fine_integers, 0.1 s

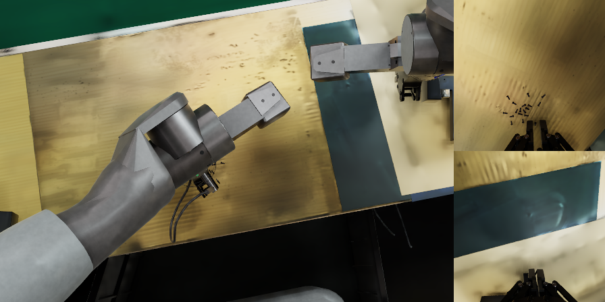R 525 -313 45, 12 -12 -99, 97 -19 14, 3. L 443 14 12, 0 0 -100, -91 -42 0, 9. Camera 298 -6 968, 17 -3 -98, -19 -98 0
52549,-31269,4526,23019,18784,324,274,44328,1437,1197,26497,-16843,56,915

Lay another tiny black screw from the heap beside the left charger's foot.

52270,-31742,1601,22988,18823,286,0,44247,1569,499,26489,-16886,44,752
